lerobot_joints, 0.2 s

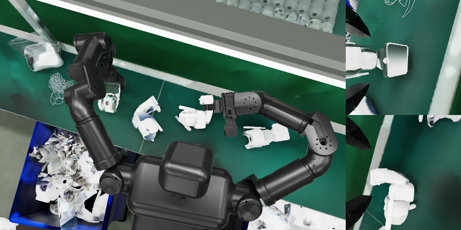R joints 59 -134 -60 -120 21 -31 53, 389 -101 147, 24 15 -96, -32 95 7, 94. L joints 53 149 12 -65 159 76 13, 393 405 90, -28 1 -96, 11 -99 -5, 94. Camera 3 24 1422, 23 5 -97, 19 -98 0
{"right_j1.pos": 58.6, "right_j2.pos": -133.7, "right_j3.pos": -60.1, "right_j4.pos": -119.7, "right_j5.pos": 21.4, "right_j6.pos": -30.9, "right_j7.pos": 53.5, "right_grip.pos": 100, "left_j1.pos": 53.0, "left_j2.pos": 148.5, "left_j3.pos": 11.7, "left_j4.pos": -64.8, "left_j5.pos": 159.5, "left_j6.pos": 76.0, "left_j7.pos": 12.9, "left_grip.pos": 100}

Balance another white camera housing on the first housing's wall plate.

{"right_j1.pos": 59.7, "right_j2.pos": -141.8, "right_j3.pos": -60.1, "right_j4.pos": -115.8, "right_j5.pos": 14.8, "right_j6.pos": -26.8, "right_j7.pos": 58.4, "right_grip.pos": 100, "left_j1.pos": 53.0, "left_j2.pos": 148.5, "left_j3.pos": 11.7, "left_j4.pos": -64.8, "left_j5.pos": 159.5, "left_j6.pos": 76.0, "left_j7.pos": 12.9, "left_grip.pos": 100}
